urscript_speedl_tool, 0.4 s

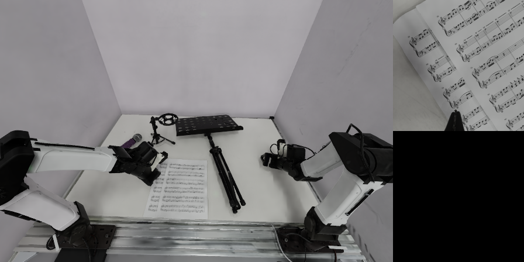R 413 650 533, -7 61 79, -98 -17 5, 94. L -172 624 397, 25 91 33, 80 0 -60, 0. Camera 676, 1 66 76, 100 -2 0

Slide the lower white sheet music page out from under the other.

speedl(in_tool([0.000, 0.000, 0.000, 0.00, 0.00, 0.00]), a=5) # right
rq_move(0) # right
speedl(in_tool([-0.022, 0.001, 0.049, 0.00, 0.00, 0.00]), a=5) # left
rq_move(255) # left
